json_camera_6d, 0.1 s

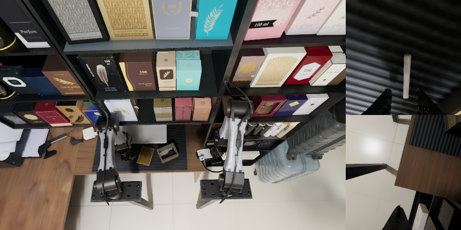R 196 255 1126, -31 54 79, -26 -84 48, 0. L -287 291 1340, 3 50 87, 94 -32 15, 27. Camera 1339, -2 -47 -88
{"right": {"position": [0.196, 0.255, 1.126], "rotation": [-0.916, 0.057, -0.396, -0.258, -0.841, 0.475], "gripper": 0.000}, "left": {"position": [-0.287, 0.291, 1.340], "rotation": [-0.349, -0.806, 0.477, 0.937, -0.316, 0.152], "gripper": 0.027}}

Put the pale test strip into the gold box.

{"right": {"position": [0.196, 0.255, 1.126], "rotation": [-0.916, 0.056, -0.397, -0.258, -0.841, 0.476], "gripper": 0.000}, "left": {"position": [-0.288, 0.288, 1.349], "rotation": [-0.345, -0.814, 0.468, 0.938, -0.310, 0.152], "gripper": 0.026}}
